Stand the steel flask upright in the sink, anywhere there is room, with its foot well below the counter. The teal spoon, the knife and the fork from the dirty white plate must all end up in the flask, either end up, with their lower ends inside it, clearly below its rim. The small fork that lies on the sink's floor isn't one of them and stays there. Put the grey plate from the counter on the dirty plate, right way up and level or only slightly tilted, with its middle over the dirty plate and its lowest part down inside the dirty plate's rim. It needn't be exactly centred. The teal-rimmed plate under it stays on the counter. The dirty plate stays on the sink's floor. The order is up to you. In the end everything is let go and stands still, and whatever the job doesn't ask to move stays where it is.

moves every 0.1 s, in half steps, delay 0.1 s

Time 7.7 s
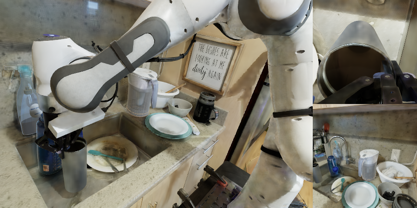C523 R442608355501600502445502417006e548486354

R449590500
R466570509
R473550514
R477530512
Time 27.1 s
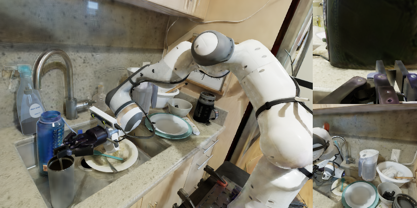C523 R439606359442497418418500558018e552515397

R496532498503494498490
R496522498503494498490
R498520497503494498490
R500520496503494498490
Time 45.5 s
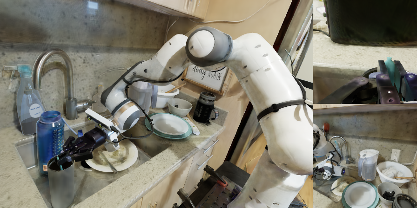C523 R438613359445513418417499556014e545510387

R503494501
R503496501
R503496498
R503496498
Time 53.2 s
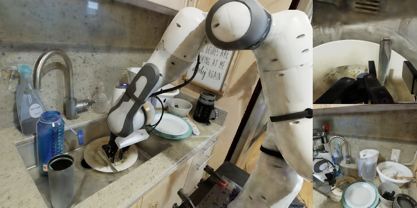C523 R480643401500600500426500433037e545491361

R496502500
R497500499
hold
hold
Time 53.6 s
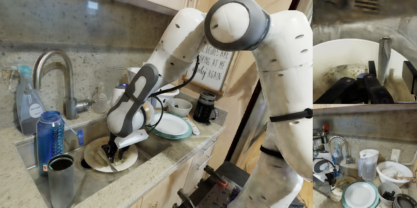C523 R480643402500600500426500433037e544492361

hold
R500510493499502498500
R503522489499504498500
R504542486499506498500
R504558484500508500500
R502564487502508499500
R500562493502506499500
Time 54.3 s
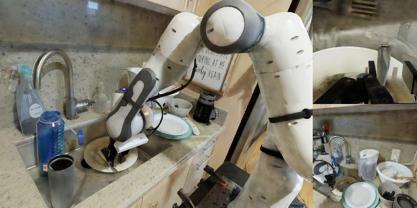C523 R481649399500600499425500434037e542495362

R497552499502506499500
R494542501501506502500
R492530502
R495520503
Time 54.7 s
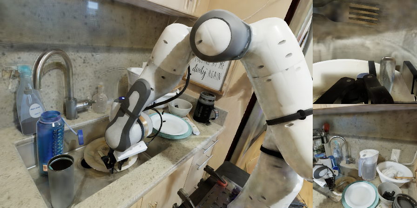C523 R481657399500600500424500435037e539499363

R497510502
R497506502
R498506501
R500506500
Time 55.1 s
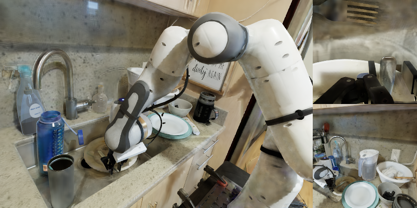C523 R481657399500600500424499435037e538500364

R500506500
R500506500
R500506500
R500506500
R500506500
R500506500
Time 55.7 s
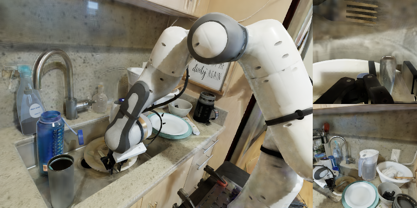C523 R480658399499600500423499436037e538500364

R500504500
hold
hold
R500502500501500497464
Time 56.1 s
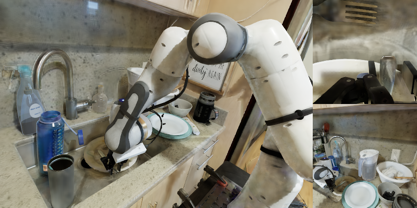C523 R480658399499600500423499436037e538500364

R500504500501500497464
R502504499501500497466
R502504499501498497476
R503504498501498497482
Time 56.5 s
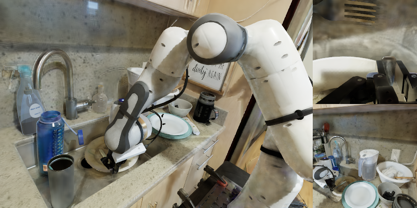C523 R480658399499600500423499437018e538501364

R503502498501498497483
R503502498501498497483
R503502498
R503502498
R503502498
R503502498
R503486498
R503470498
R500428493496502498490
R497386488494506497490
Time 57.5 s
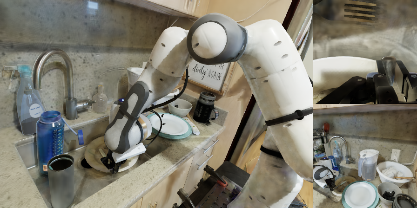C523 R479657399499600500423499437018e539499364

R488340468484518496490
R480306451474530495490
R472286437465538495490
R470280429457544495490
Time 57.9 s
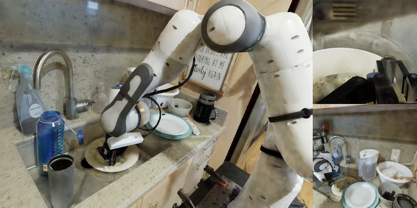C523 R474637395499600490415494447018e546490361

R468290426453548495490
R465302425449550496490
R462316425442554497490
R459326427438556497490
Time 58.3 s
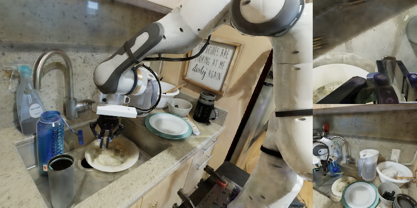C523 R467610386494594467405485474018e556481359

R453334428433556498490
R451340429429556498490
R445346430426554500490
R443352431424552501490
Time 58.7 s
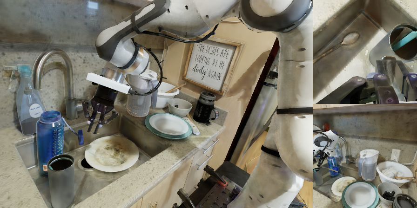C523 R457589376479578441402481510018e561479360

R442362434422548502490
R441368435421544505490
R440378438422540506490
R438386442422538509490
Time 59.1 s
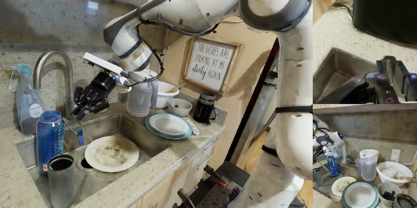C523 R446571368459550424409488541018e561479363

R447424438439530506490
R458458437453520502490
R474484441470510501490
R484496449483504499490
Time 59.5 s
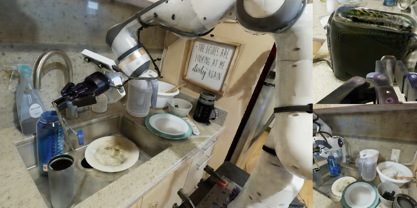C523 R437565361447528420416497555018e560480364

R497494467490500499490
R502488480
R505482488
R506478490
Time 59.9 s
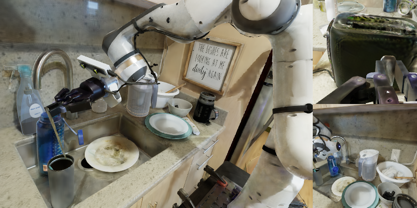C523 R436567358447525419417500555018e558481365

R506478490
R506478490
R506480490
R507484491
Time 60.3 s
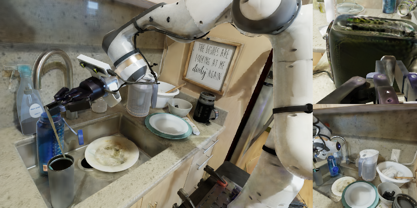C523 R436566358446525419417500555018e558481364

R509490495
R510498497
R509502499
R505504501
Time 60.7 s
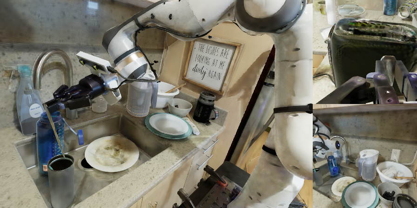C523 R436564357447525419416500555018e559480363

R504504502
hold
hold
hold
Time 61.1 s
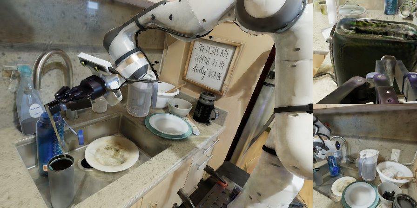C523 R437564357447525419417501555018e560480363

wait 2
R489504504500500504490
R479510508497500506490
R479534508501500509490
R479560508502500511490
R483586510503498510490
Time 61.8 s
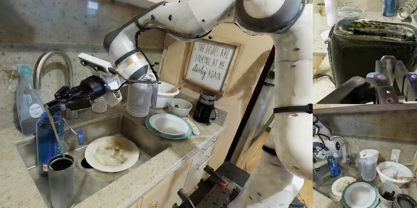C523 R436566357446523419417499556018e558481364

R486604511502498508490
R489616516503500505490
R490622518503500505490
R489624521
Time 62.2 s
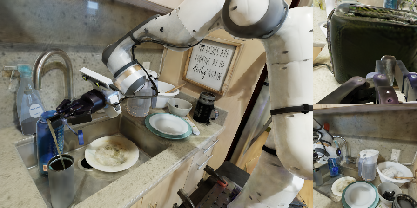C523 R438580357446523419417498555018e553486367

R490624522
R490622522
R490620522
R489612521498502501490
